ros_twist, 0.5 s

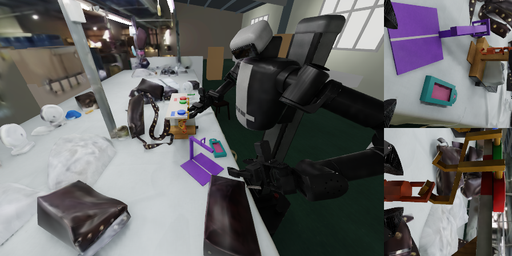R 375 -236 210, 83 52 -20, 53 -85 1, 45. L 187 189 141, 25 -84 -49, -96 -29 1, 92. Camera 482 658 662, -15 -84 -52, -98 18 -1

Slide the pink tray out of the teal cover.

right_twist: {linear: {x: -0.017, y: -0.010, z: 0.015}, angular: {x: 0.00, y: -0.01, z: 0.00}}
right_gripper: {position: 0.047}
left_twist: {linear: {x: 0.000, y: 0.000, z: 0.000}, angular: {x: 0.00, y: 0.00, z: 0.00}}
left_gripper: {position: 0.092}
